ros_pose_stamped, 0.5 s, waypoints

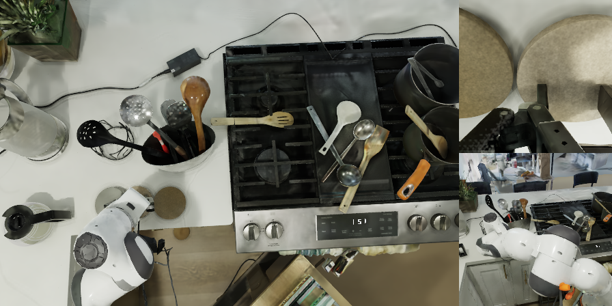R 660 54 23, 28 -21 -94, 64 76 2, 41. Camera 422 -114 942, 16 -15 -98, -69 -73 0
pose: {position: {x: 0.6599, y: 0.0542, z: 0.0227}, orientation: {x: 0.340, y: 0.923, z: -0.051, w: 0.172}}
gripper: {position: 0.0412}

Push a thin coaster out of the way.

pose: {position: {x: 0.6739, y: 0.0662, z: 0.0074}, orientation: {x: 0.342, y: 0.924, z: -0.058, w: 0.162}}
gripper: {position: 0.0820}
